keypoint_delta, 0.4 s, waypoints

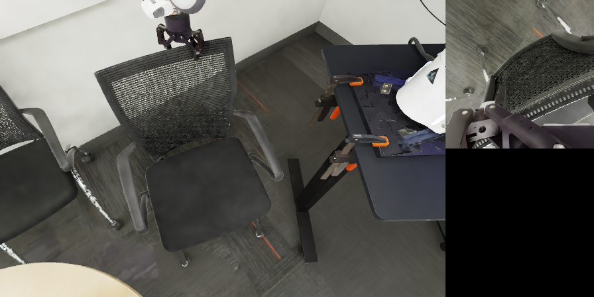R -132 595 684, 2 100 -6, 96 -3 -26, 88. Camera 755, 0 87 48, 100 0 0

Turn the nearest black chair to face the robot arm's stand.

R483490493494498494501505534
